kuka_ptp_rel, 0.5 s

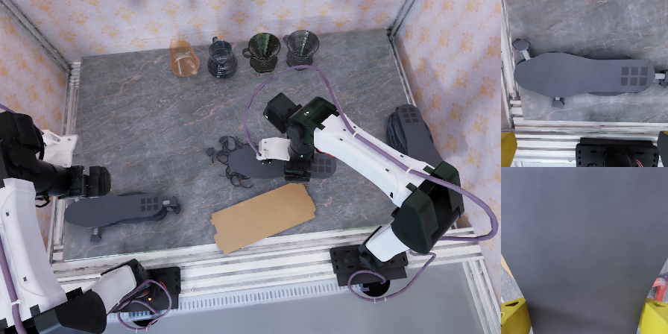R joints 35 96 80 -73 1 -44, 248 -133 137, 0 -1 -100, 98 -19 0, 65. L joints 19 75 84 -89 1 17, 215 364 245, 16 4 -99, -1 -100 -4, 92. Camera -4 3 878, 33 -2 -94, -11 -99 -2

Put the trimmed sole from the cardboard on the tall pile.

R: PTP_REL {A1 -13.45, A2 1.09, A3 5.58, A4 -3.80, A5 0.33, A6 -0.15}
R: GRIP(24.2)
L: GRIP(92.6)
